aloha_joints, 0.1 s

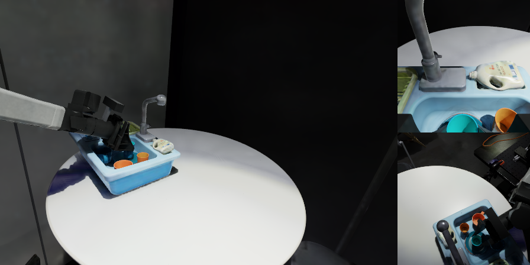R joints 21 137 109 0 32 16, 623 152 98, 89 -22 -39, -25 -97 -2, 38. Camera 193 -361 431, 82 44 -36, 52 -85 13
[0.363, 2.383, 1.906, -0.002, 0.554, 0.281, 0.51]

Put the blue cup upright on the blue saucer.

[0.363, 2.385, 1.908, -0.001, 0.558, 0.282, 0.01]
